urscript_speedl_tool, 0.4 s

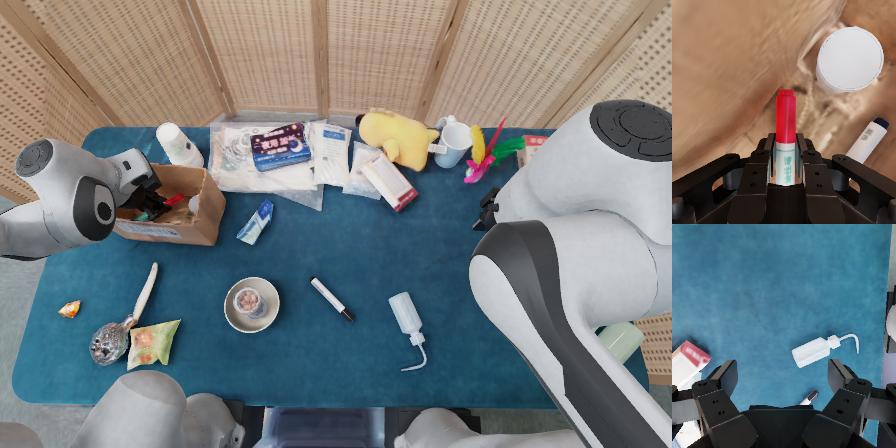R 236 561 168, 1 100 0, -7 0 -100, 76. L -429 814 365, 15 97 19, 56 7 -82, 17. Camera 861, 0 93 36, 100 0 0

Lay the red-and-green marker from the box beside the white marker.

speedl(in_tool([0.000, 0.000, 0.000, 0.00, 0.00, 0.00]), a=5) # right
rq_move(26) # right
speedl(in_tool([0.001, 0.002, -0.017, -0.03, -0.03, -0.09]), a=5) # left
rq_move(254) # left
